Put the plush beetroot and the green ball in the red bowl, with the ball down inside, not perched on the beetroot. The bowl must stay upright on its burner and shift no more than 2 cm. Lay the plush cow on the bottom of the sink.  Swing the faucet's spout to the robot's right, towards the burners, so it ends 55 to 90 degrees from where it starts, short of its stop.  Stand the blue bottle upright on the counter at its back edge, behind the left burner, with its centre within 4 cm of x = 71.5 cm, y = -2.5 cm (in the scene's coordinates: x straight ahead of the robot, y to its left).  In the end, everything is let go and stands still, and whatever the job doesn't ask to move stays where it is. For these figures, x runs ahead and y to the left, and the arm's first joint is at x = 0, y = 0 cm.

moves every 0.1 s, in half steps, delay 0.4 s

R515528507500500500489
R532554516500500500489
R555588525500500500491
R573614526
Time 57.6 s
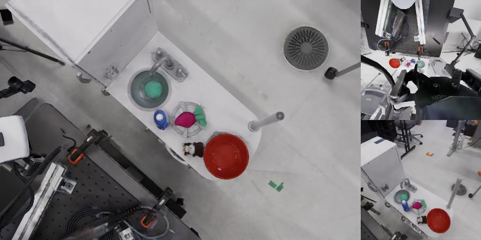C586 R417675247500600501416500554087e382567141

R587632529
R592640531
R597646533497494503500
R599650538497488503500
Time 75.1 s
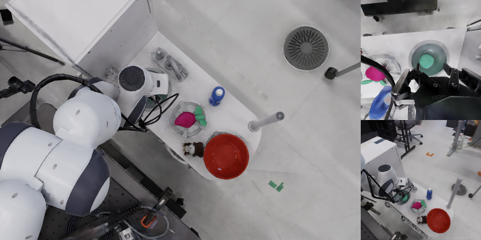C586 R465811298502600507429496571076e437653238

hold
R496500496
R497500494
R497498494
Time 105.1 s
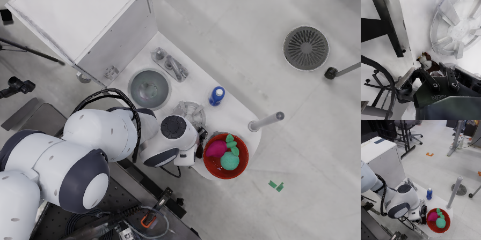C586 R509816244521596482571497570053e436661236

R497500497
R497500497
R497500497
R497498497
R497498497
R497498497
R497498497
R497498497
R497498497
R497498497
R497498497
R490468504
R483438511
R461420546500496500490
R440406582501490501490
R430412594506474506490
R426424590510458507490
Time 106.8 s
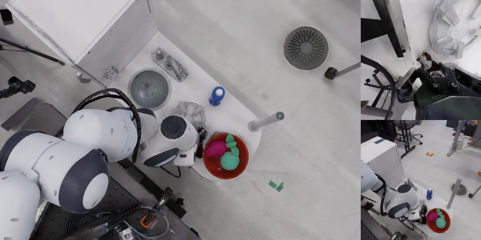C586 R509814245522596483571497571052e434658238

R430440577513446510490
R439452566514440511490
R441460563514438514490
R444464566514436514490
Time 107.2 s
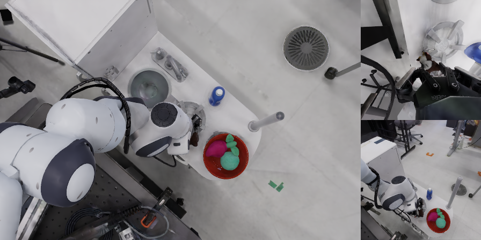C586 R501806260523597489563494577052e432651240

R443470570513434516490
R441476572513434516490
R437488570511434517490
R437498567511434517490
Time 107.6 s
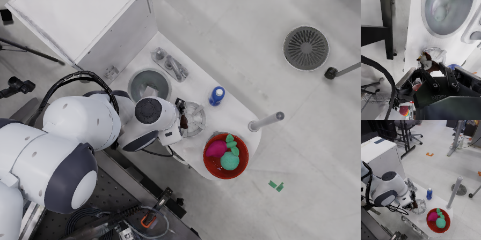C586 R490802274519598505533489594052e437644238

R429522576507452513490
R420542584503468509490
R422572577500482506490
R422594569497490503490
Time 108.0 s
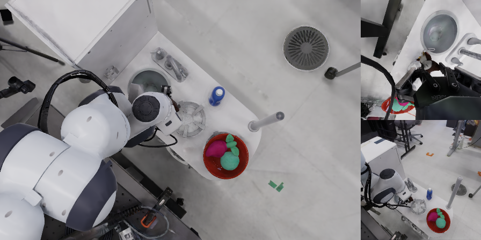C586 R481801284509598515506485599052e443642235

R449606542
R476608521
R504596504
R518584499
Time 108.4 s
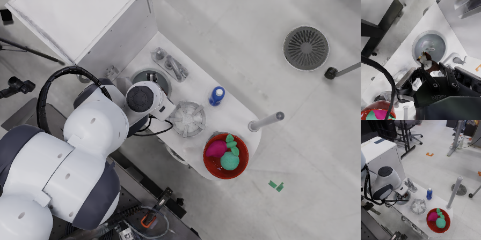C586 R469805296503598519493481598052e442648235

R518568499
R514558500
R510548502
R508542500
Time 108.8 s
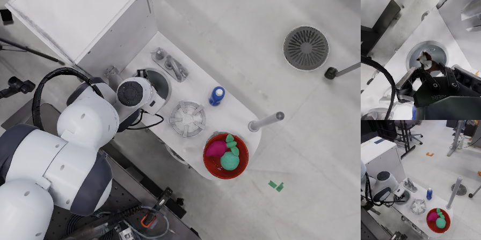C586 R464819299503598519493481598052e437661236

R507536499
R507532496
R506526494494500500490
R504520493494498500490
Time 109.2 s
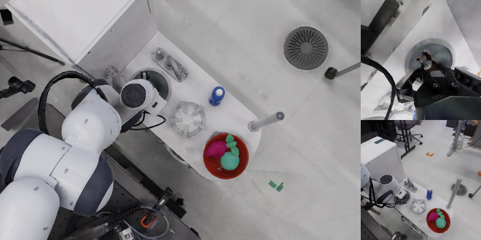C586 R465824299503598520493480598052e436668234

R504516493494498500490
R504512493493498501490
R503512492493498501490
R503512492493498501490
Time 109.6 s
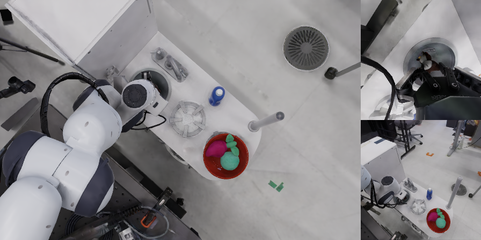C586 R465826300503598520494480598052e436671234

R501510493
R501508496
R500504497
hold
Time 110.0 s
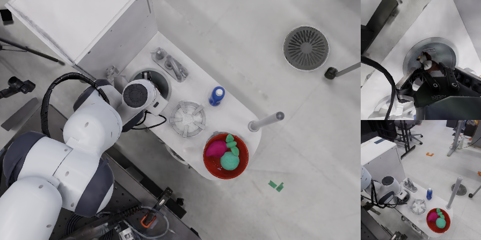C586 R466827300502598519493481598052e435672233

hold
hold
hold
R500498500500500500531
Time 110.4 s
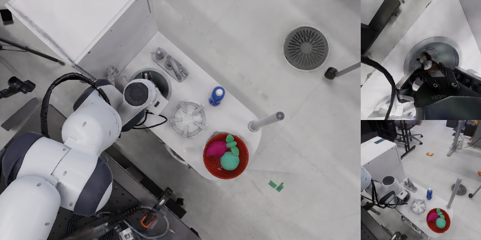C586 R466828299503598518492483598052e435672233

R499498499500500500531
R499498499500500500531
R499498499500500500523
R499480496500500500514
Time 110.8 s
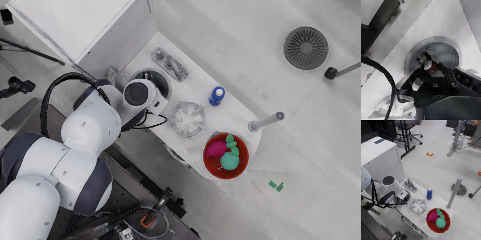C586 R466828299503598518493483598056e434672233

R499462493500500500505
R497440489
R496420484
R497396475497494500500
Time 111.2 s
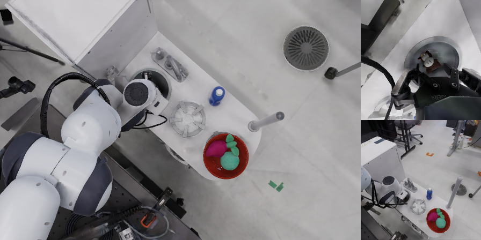C586 R466828299503598518493483598083e435672234

R500380466494486500500
R502358453489474500500
R503340443486462500500
R502328436482456501500
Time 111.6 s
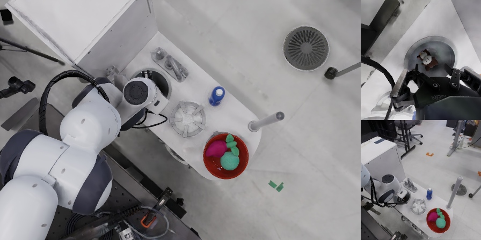C586 R467822300503598518493483598083e436665235

R496322431479452501500
R498324429479454501500
R496332431479454501500
R496356436482460498500
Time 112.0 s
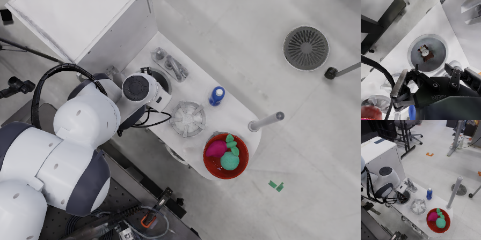C586 R470805297503599514481487597083e438647237

R495380443484464498500
R488420456489474500500
R483452466493482501500
R483474474496488501500
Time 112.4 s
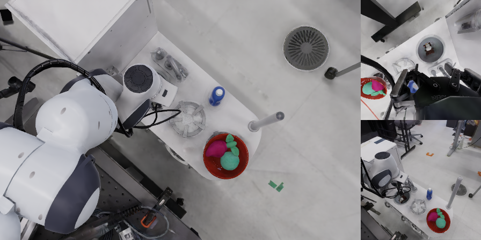C586 R473781292502600505461496592083e438625236

R487486479497490500500
R489488483497490500500
R492486489499490499500
R494486491499492499500
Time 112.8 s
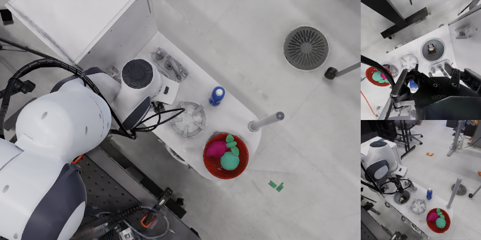C586 R473774289501600502456499590083e437616234

R496486496
R499490499
R500496500
hold
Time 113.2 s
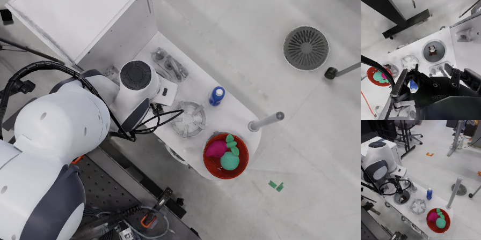C586 R471774287501600501453500588083e436615233

R501504501
R501506501
R501504501
R501504501
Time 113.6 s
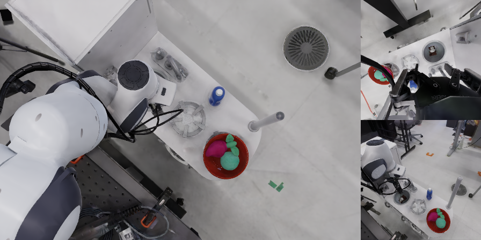C586 R471772286502600501452500588083e436613233

R501504501
R501504501
R501504501
R501504501
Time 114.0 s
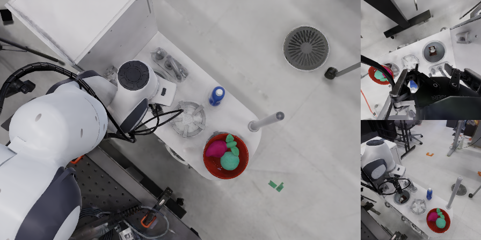C586 R471772286502600500452500588083e436613233

R501504501
R501504501
R500504503
R500504503
